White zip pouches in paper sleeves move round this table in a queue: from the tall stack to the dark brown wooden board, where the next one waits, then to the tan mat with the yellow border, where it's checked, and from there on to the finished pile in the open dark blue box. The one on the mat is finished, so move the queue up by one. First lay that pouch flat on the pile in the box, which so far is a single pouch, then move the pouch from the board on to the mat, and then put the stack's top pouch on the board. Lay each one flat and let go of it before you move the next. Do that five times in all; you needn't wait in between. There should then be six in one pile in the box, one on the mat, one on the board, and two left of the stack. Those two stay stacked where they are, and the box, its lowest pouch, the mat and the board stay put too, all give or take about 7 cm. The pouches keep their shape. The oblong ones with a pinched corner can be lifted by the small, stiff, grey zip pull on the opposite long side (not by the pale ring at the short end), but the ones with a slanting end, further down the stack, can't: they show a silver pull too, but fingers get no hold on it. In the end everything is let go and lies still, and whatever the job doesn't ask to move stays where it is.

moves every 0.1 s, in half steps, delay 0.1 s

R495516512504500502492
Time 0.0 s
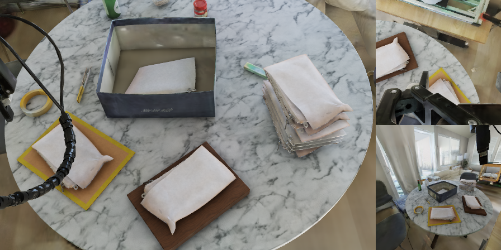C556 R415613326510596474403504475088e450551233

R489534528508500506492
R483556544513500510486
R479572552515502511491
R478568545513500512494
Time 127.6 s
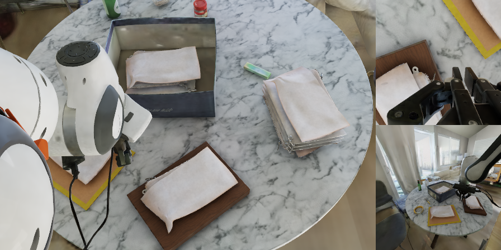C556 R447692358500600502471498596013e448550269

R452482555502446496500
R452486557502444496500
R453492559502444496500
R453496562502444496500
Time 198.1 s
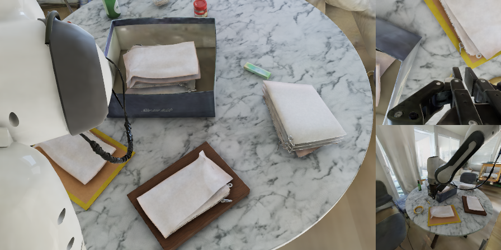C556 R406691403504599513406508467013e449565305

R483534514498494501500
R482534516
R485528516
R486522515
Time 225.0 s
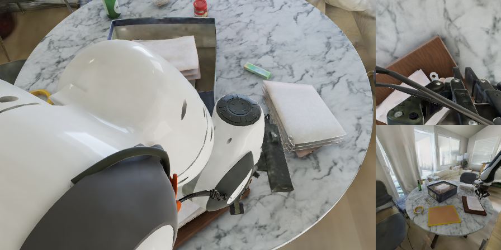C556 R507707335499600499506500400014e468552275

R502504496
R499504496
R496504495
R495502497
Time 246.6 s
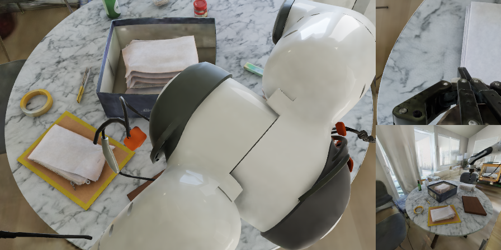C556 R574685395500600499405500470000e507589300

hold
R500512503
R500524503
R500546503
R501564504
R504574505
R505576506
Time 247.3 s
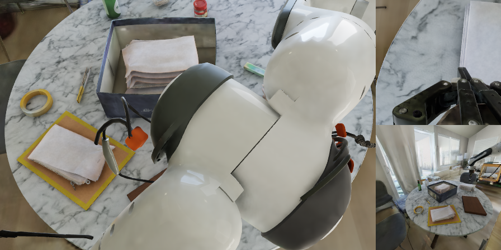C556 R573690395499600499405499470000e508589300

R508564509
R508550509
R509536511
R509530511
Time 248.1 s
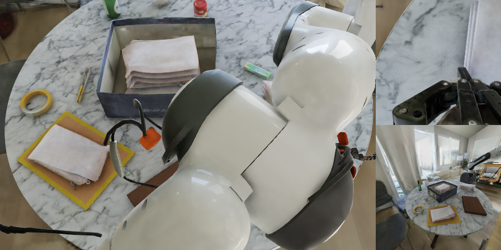C556 R572700394499600500405499470000e510593301

R484510503
R477508498
R468506496
R464504494
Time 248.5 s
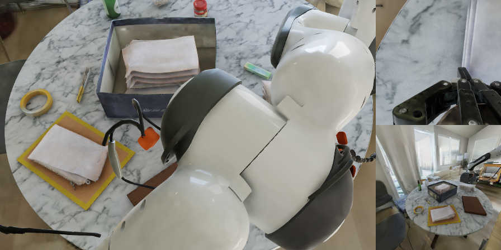C556 R571701394499600500405499470000e509592300

R461504491
R461504491
R460504490
R458504491
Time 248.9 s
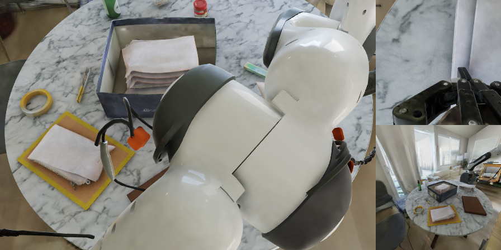C556 R567701393500600500405500470000e508589299

R468504493
R478504495
R489496499
R497488503
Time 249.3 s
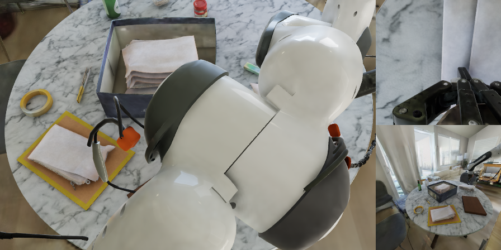C556 R563701392500600500405500470000e506586299

R500466503
R501448504
R483432499502500493500
R462424493503502485500
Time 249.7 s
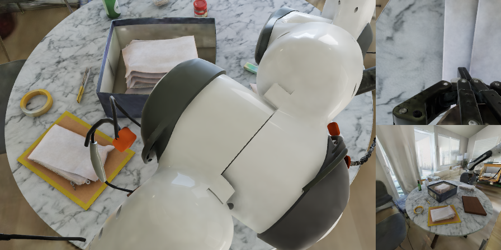C556 R564697393501600501405501470000e505584298

R433434484505504472514
R417446477507504462511
R425466475505502466508
R420474468506504464510
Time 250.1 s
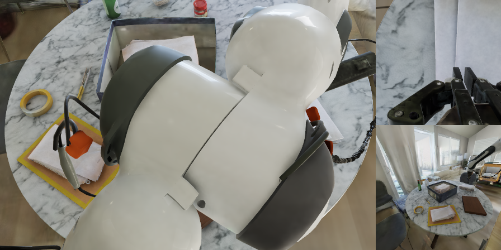C556 R556689393513599504405514472012e498574294

R424476467510504460511
R444480475508504467508
R437480475509504468511
R442476481509504468511
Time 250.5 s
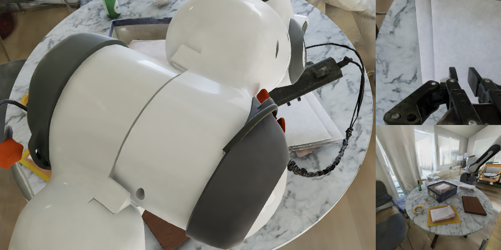C556 R545687389531595506408531475024e486565292

R444478487511504467508
R458480494509502477500
R465482499507500481511
R474484501508500482511
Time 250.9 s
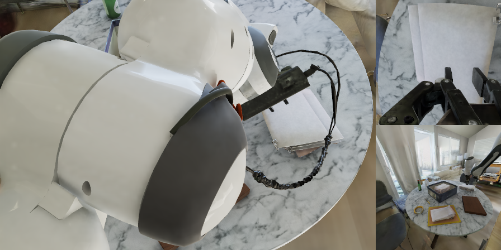C556 R537687386544590509413545478035e479561290

R480488504508500482508
R480490507507500483500
R481490509507500486500
R484488512505500488500
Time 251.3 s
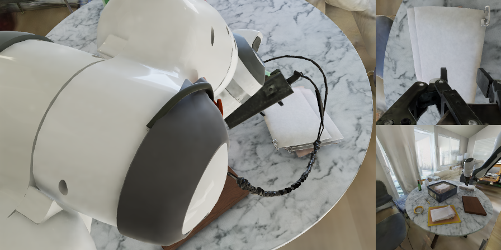C556 R533687384550586511416551481045e475559290

R485488510504500486500
R488488510504500486500
R492486509502500487500
R499484511501500489500
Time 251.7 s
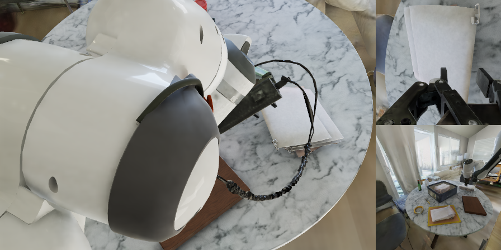C556 R530688384553584512418555482045e474559290

R505482512501500492500
R509482513501498492500
R509482513499498493500
R507484515499498493500
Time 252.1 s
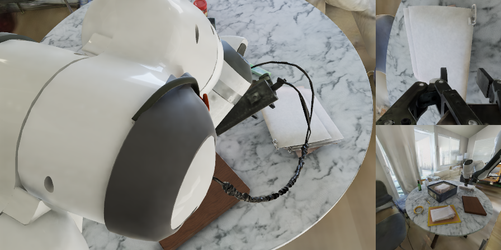C556 R529688383555583513419556482045e473559289

R506486513
R505488515
R505494512
R505498509
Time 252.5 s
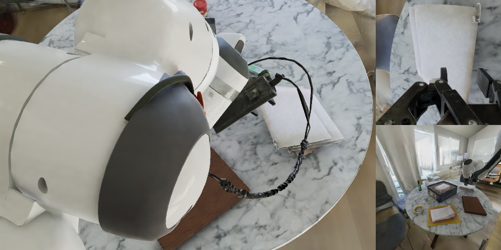C556 R529686384557581513421558482045e472558289

R504502505
R503504503
R501506502
R500506503
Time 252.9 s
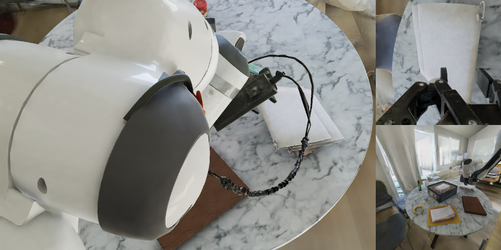C556 R530685385557581513421559482045e472558289

R500506503
R500506503
R500506503
hold
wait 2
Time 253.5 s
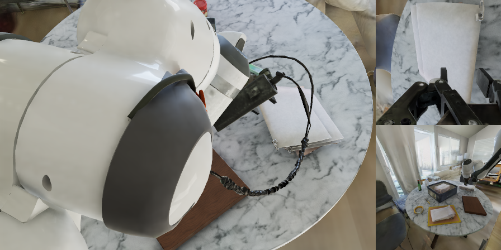C556 R530686385557581513421558482045e473559290

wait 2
R499500498502500496500
R497502500504500489500
R496506498506502479500
R493510498506504471500
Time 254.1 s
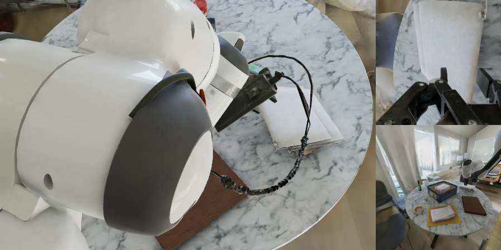C556 R530686386560579514423561482045e472559291

R490518495508504467500
R488522495510504462500
R491538492508504467500
R492550491508504469500
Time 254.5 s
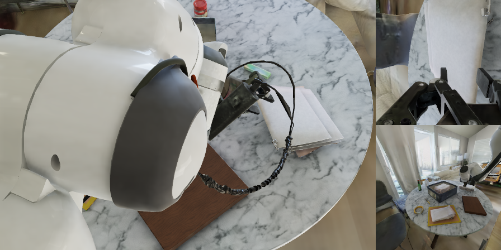C556 R530688387573566517436575485045e471561295

R494556490506502479500
R497556490502502487500
R506546492
R515534495
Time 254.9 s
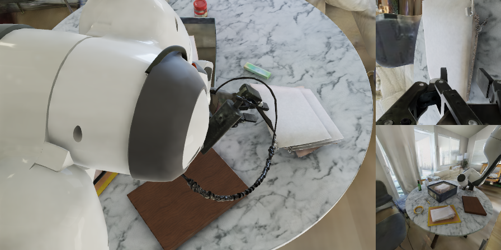C556 R528695386580557518445582488045e472565301

R523524502
R524518503
R518512503
R517510501
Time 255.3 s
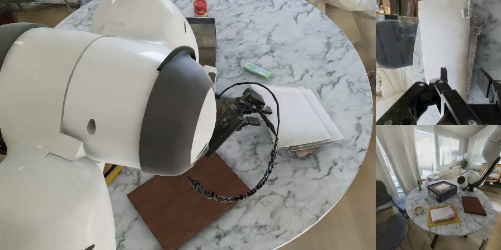C556 R531698386581556517446583488045e473567304

R516510500
R516510500
R517510498
R520510499
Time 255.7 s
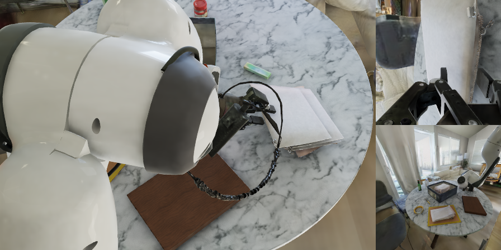C556 R533699387582555517446584488045e474568305

R514510498
R510510497
R505510496
R502510496
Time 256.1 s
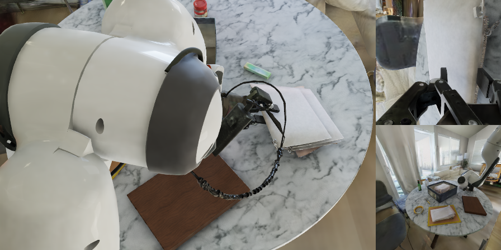C556 R535698387582554517447584489045e475569305

R500510494
R499510496
R500508497
R499504498
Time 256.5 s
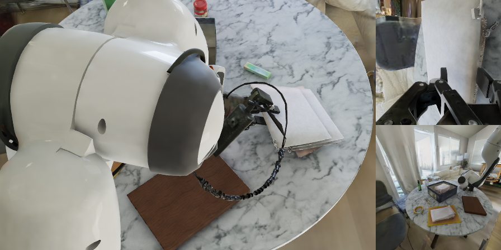C556 R535699387581556517446583489045e475569305

hold
hold
hold
hold
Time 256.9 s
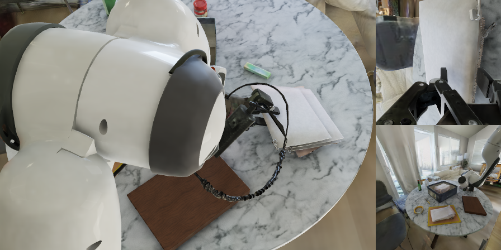C556 R535700387581556517445583489045e475569305

R500498500500500500460
R500498500500500500460
R500498500500500500460
R500498500500500500469
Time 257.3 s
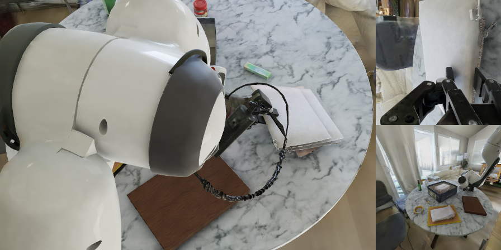C556 R535700387581556517445583489026e475569305

R500498500500500500478
R500498500500500500479
R500498500500500500479
R500498500500500500479
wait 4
R500488500
R500478500
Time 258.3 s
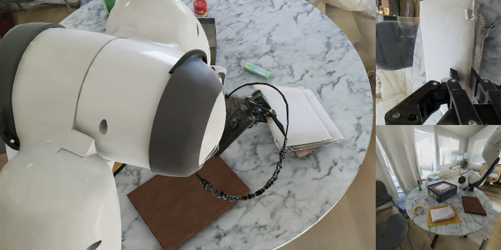C556 R535700387581556517445583488020e475569305

R499460498
R497444497
R496426493
R494412487498502501482
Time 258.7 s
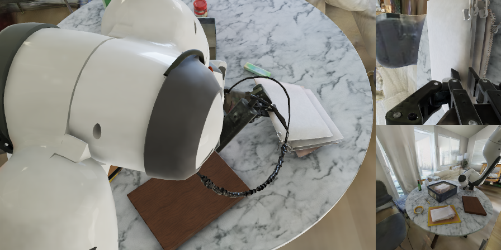C556 R536695389581556518446583488018e474567303

R493434482498502501482
R490458477498504501482
R491484474
R489500475
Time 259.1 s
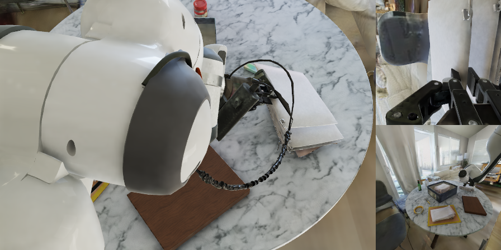C556 R537685390581555519446583488017e472563298

R492504478
R493502480
R494498484
R497496490
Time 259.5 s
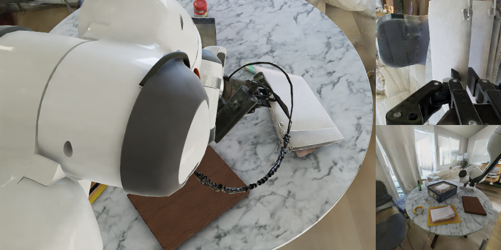C556 R536686388581556518445583488017e472562297

R499494493
R500496497
hold
hold
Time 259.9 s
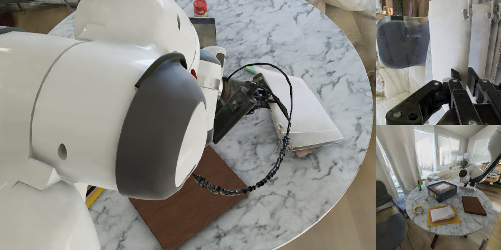C556 R535685387581557517445582488017e471562296

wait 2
R496488498500504500490
R489474494500506500490
R470466484500516500490
R454460474502524499490
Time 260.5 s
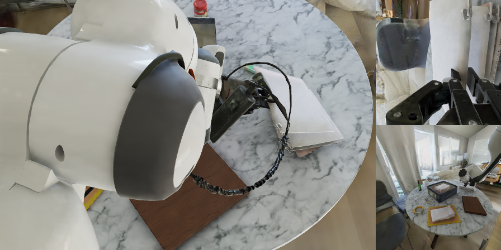C556 R534684386581557515444582490017e470561296

R435468461500534497490
R420474456500538497490
R433484465500530497490
R433492465500532497490
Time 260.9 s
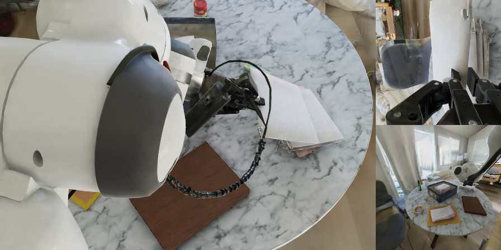C556 R525680380582557500443582499017e466559294

R435496461503538497490
R448498471504532499490
R441500477506536498490
R435500477506540498490
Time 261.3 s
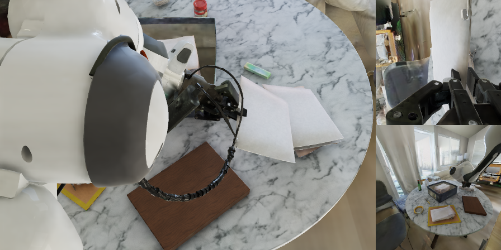C556 R515679373581557486443582507017e463559295

R446502486505534496490
R439508487505536496490
R432514482505540496490
R446516489505534496490
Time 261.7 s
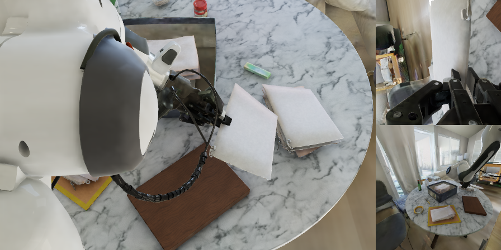C556 R506678366577557472446582517017e461560296

R438516490505538496490
R432516485505542496490
R444514490505536496490
R437514488505538496490
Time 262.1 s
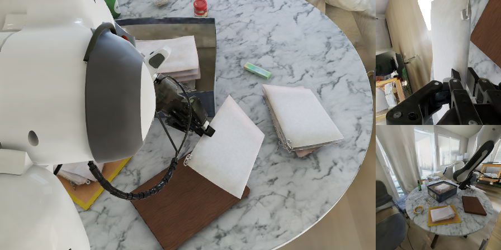C556 R496679361571557458450582526017e460562300

R430514483503542495490
R443514489503536495490
R437518488503538495490
R432524485505542493490
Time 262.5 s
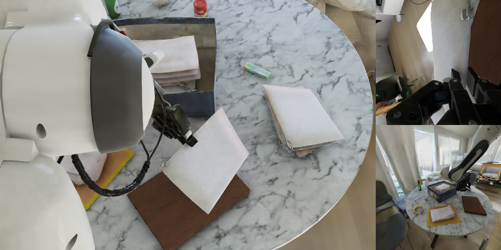C556 R487680355562557446455582535017e459564303

R443522489503536495490
R440532488502536493490
R436540484502538493490
R441542487502536493490e491534542
